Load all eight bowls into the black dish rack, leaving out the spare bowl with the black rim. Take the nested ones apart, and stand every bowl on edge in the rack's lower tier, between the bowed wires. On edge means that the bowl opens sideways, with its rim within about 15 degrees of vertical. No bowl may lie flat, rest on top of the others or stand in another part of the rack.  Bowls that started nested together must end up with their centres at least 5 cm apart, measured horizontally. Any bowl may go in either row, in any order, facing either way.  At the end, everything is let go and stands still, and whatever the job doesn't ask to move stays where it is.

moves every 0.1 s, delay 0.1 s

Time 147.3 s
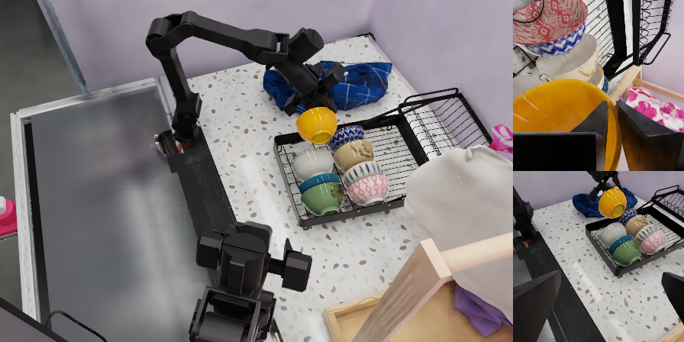C556 R506680335525549583596499471083 L554714437571559462562422495005

L488509526483484509494
L489508522485486508494
L490506518487489506494
L491506513489491505494
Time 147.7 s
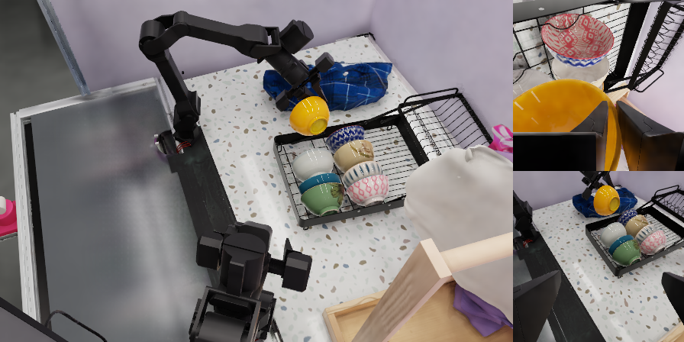C556 R506680335525549583596499471083 L550716448572560465569432526005

L494504509492493504494
L497502506496496503494
L498501502
hold
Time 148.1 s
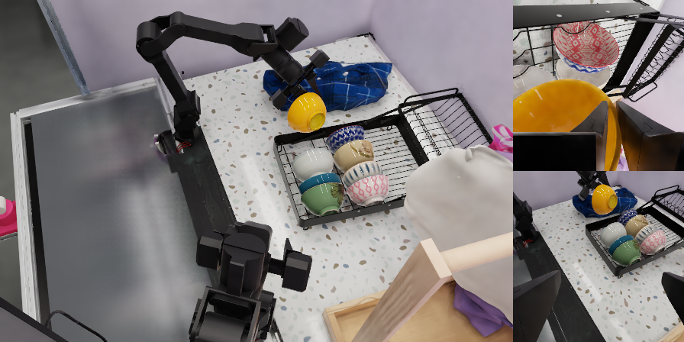C556 R506680335525549583596499471083 L548717451572560466569439538005

hold
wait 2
L501507499
L501513499
L501516498501500501494
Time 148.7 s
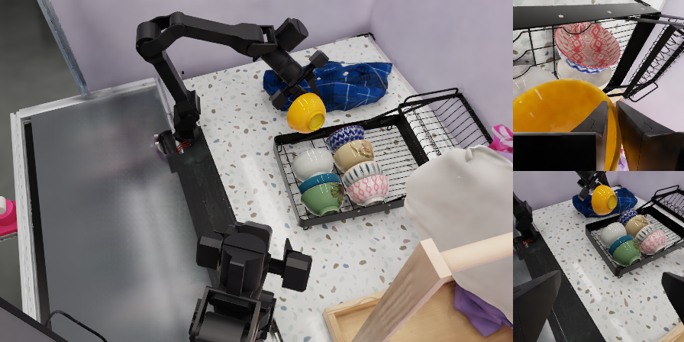C556 R506680335525549583596499471083 L548718451572560466569439538005

L501513499
L500512499501500501494
L500514499501500502494
L501516498
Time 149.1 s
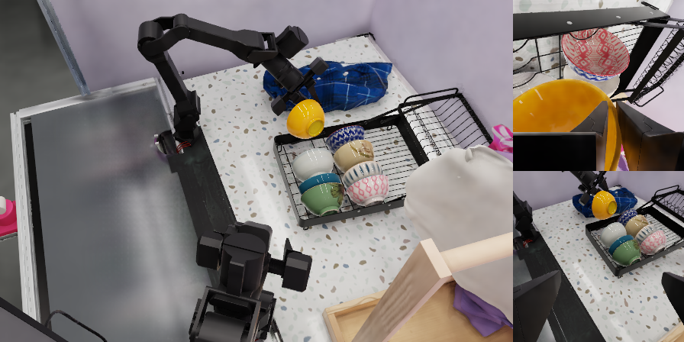C556 R506680335526549583596499471083 L548724450572561466570439537005

L501514498501500501494
L501513498
L502514497
L502515496
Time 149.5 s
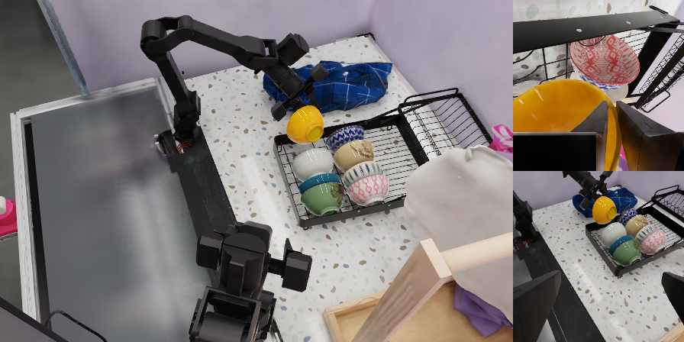C556 R506680335526549583596499471083 L548729449571562467571439536005

L501512496
L501511495
L502513494
L502515494
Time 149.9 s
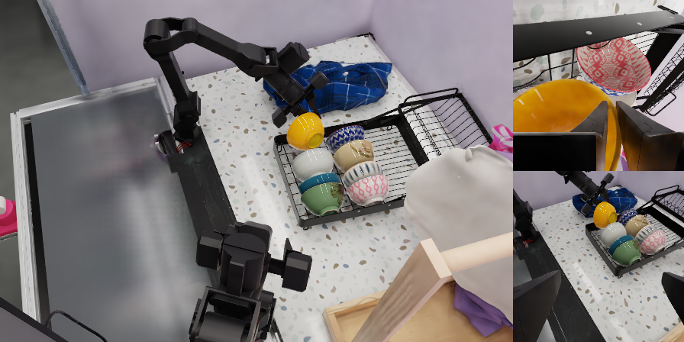C556 R506680335526549583596499471083 L549734447571562467571439536005

L502513495
L503511494502502502494
L503512493503504504494
L503508495502503503494
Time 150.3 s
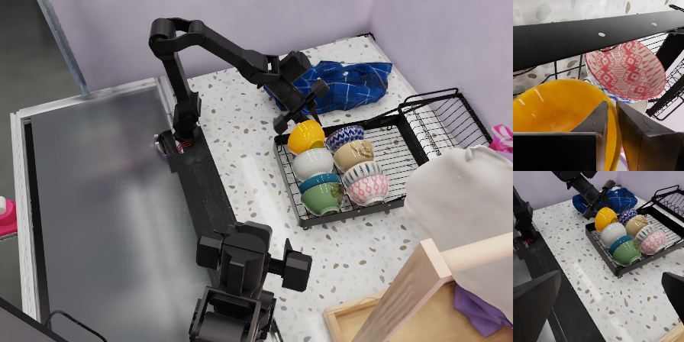C556 R506680335526549583596499471083 L549739445569564467572440534005

L502506496502503503494
L503506495502503503494
L503507494502504503494
L503507495502505503494
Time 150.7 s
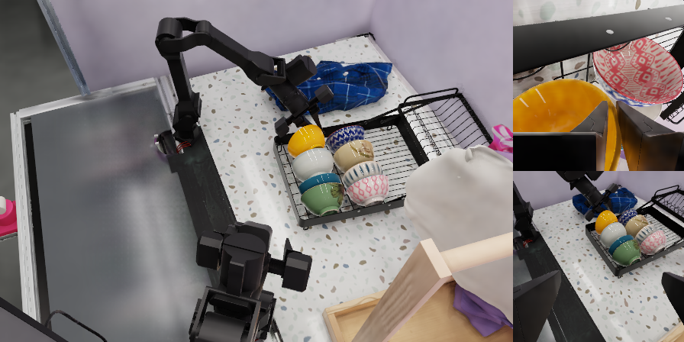C556 R506680335526549583596499471083 L550742443565568465576442529005

L503507495502506504494
L503506495502507504494
L503506495502508505494
L503506495502509505494
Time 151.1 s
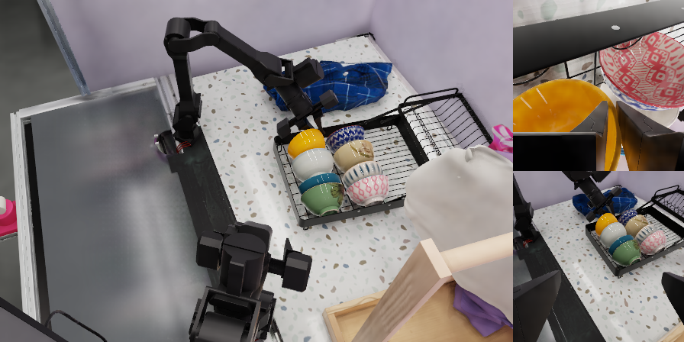C556 R506680335526549583596499471083 L551744441558572462581446521005

L502504498502507503494
L501504501502504503494
L500505502503503504494
L500505502503502503494
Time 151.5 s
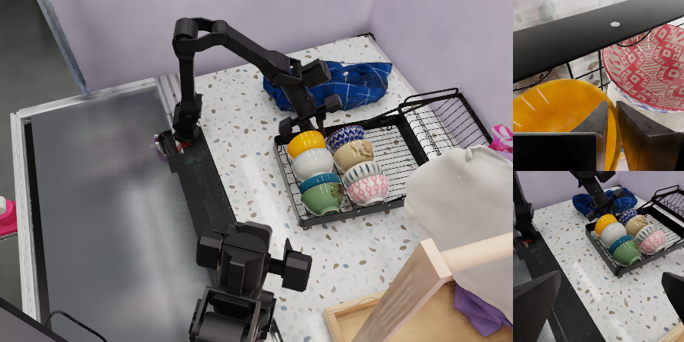C556 R506680335526549583596499471083 L551746440551576459585450512005

L500504502502502502494
L500504503502501503494
L500504504503501503494
L499504503503501502495
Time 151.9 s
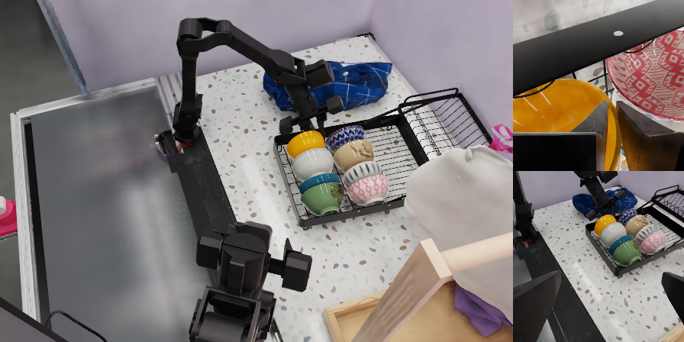C556 R506680335526549583596499471083 L551748441547579461588453509005

L500503503503501502494
L500504503502501503495
L500504504502501503494
L500504504503501502495
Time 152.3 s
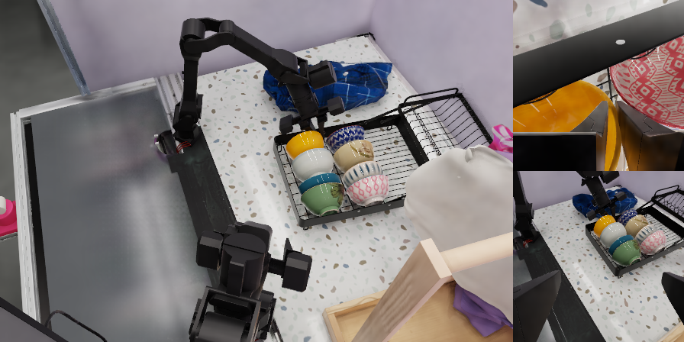C556 R506680335526549583596499471083 L551749442543582462589455505005

L500501503504498500495
L499500503504496498495
L498501504505494498495
L498500504505494497495
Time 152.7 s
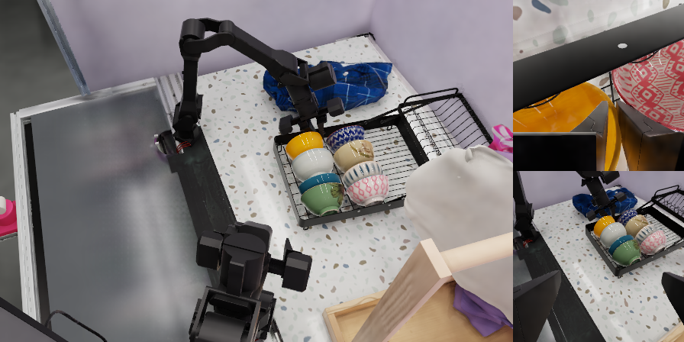C556 R506680335526549583596499471083 L551750442544583467589455505005

L499500503503496498495
L499501503
L500501503
L500501502
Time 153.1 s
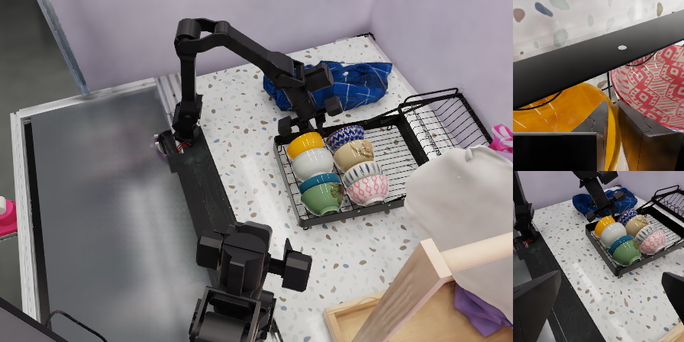C556 R506680335526549583596499471083 L551749443548583471587452507005

L499501502
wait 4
L498502500
L497503500
L497503500
L498502500
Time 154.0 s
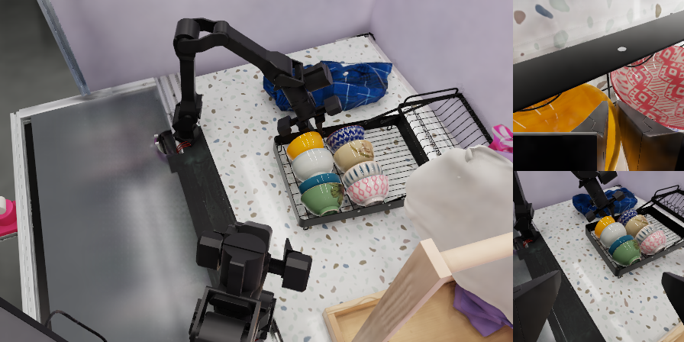C556 R506680335526549583596499471083 L550749443549582471587451508005

L498503500500500501518
L498502500500500501518
L498503500500500501516
L499501497
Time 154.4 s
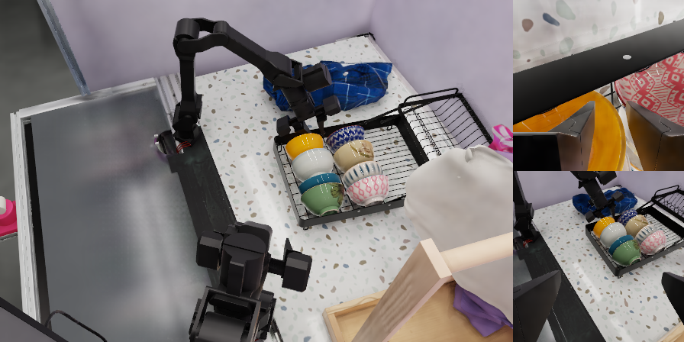C556 R506680335526549583596499471083 L550750444548583473587452508024

L500499498
hold
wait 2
L499497501
L498493502
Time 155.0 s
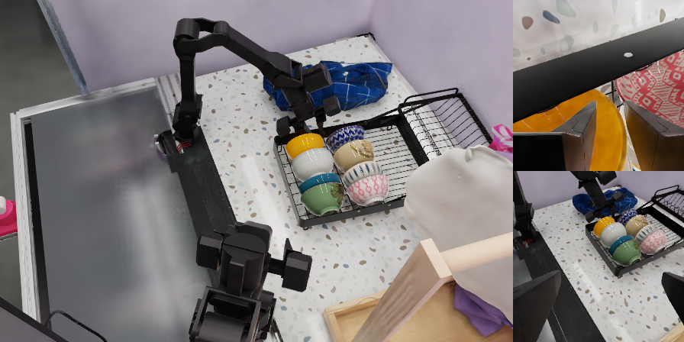C556 R506680335526549583596499471083 L549750444548583472587452508022

L497489504
L496486506
L495479506
L494473506
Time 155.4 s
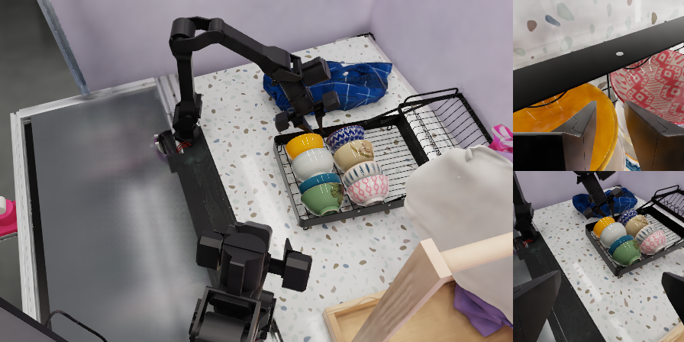C556 R506680335526549583596499471083 L548745446548583472587452508022

L496462504
L497455501
L498451500500500500540
L498451500500500500540
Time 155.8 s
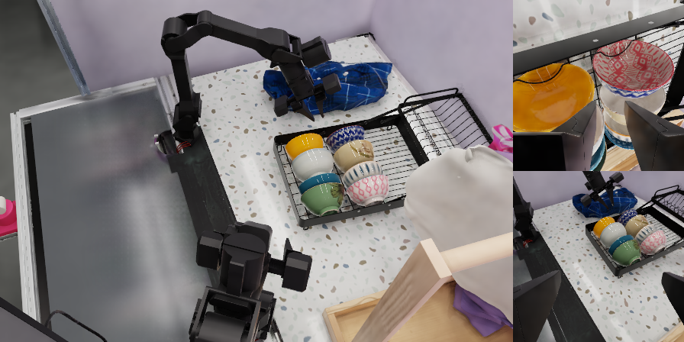C556 R506680335526549583596499471083 L547730447548583472587452508029

L497451500500500500540
L497450500500500500528
L498470500500500500515
L500491500
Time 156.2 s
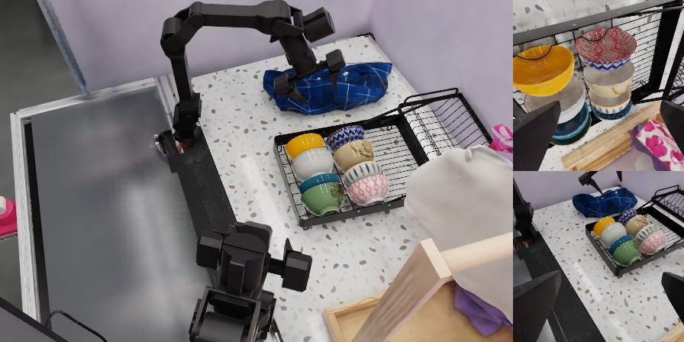C556 R506680335526549583596499471083 L547710447549583472587452508083

L500503500
hold
hold
hold
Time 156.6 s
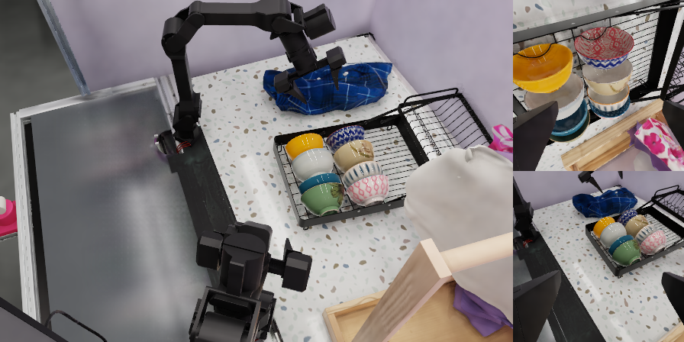C556 R506680335526549583596499471083 L547710447548583472587452508085

hold
hold
hold
hold
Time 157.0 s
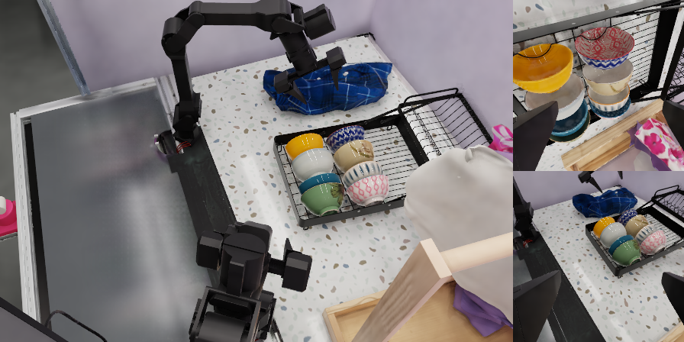C556 R506680335526549583596499471083 L547710447548583472587452508085

hold
hold
hold
hold
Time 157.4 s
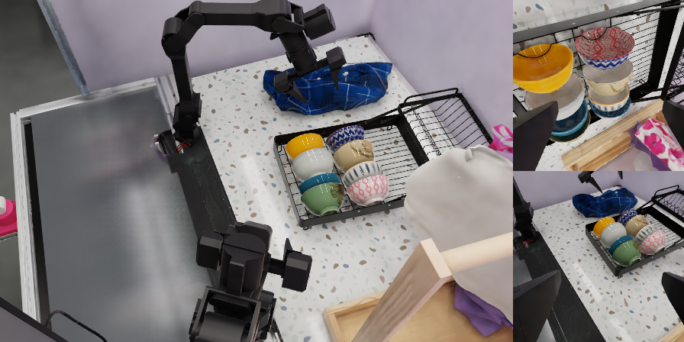C556 R506680335526549583596499471083 L547710447548583472587452508085

hold
hold
hold
hold
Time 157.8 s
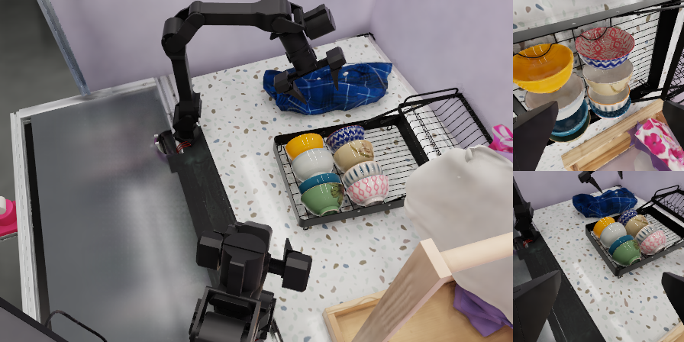C556 R506680335526549583596499471083 L547710447548583472587452508085

done
